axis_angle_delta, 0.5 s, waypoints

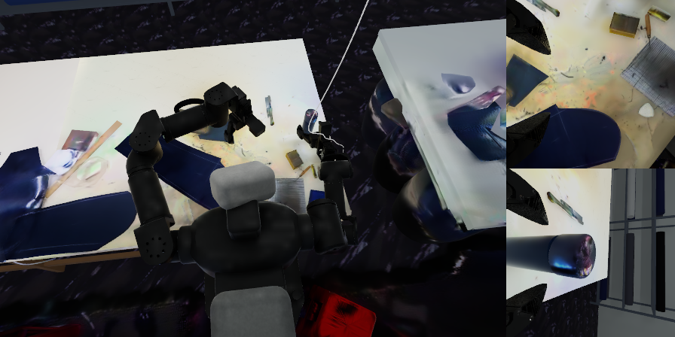R 612 -352 93, 94 9 -32, 9 -100 0, 92. L 479 -16 213, 0 0 -100, -55 84 0, 92. Camera -186 -15 1210, 46 -3 -89, -10 -99 -2

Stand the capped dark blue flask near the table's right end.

right position: -2.1 -0.3 0.4; rotation: 0.39 0.92 -0.02 0.4; gripper: 9.2
left position: 0.0 0.0 0.0; rotation: -0.19 0.25 -0.95 0.1; gripper: 9.2
